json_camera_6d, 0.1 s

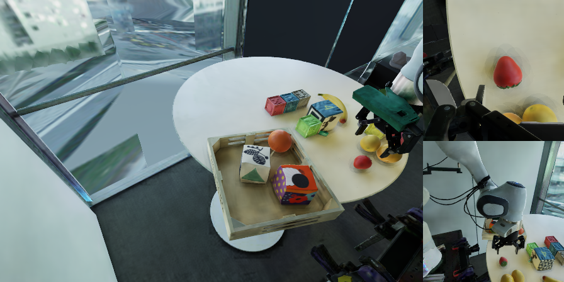R 456 12 589, 0 70 71, -26 -69 68, 87. Camera 518, 0 -69 -72
{"arm": {"position": [0.456, 0.012, 0.589], "rotation": [-0.964, 0.191, -0.184, -0.265, -0.686, 0.677], "gripper": 0.087}}

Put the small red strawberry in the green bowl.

{"arm": {"position": [0.463, 0.019, 0.575], "rotation": [-0.965, 0.189, -0.183, -0.263, -0.699, 0.665], "gripper": 0.087}}
